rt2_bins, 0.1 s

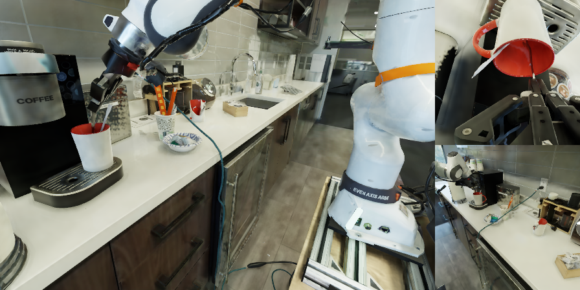R 613 382 216, 46 35 -81, -63 77 -3, 3. Camera 80 646 351, 49 -78 -40, -83 -55 5

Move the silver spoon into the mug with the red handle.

0 128 128 127 128 128 128 246
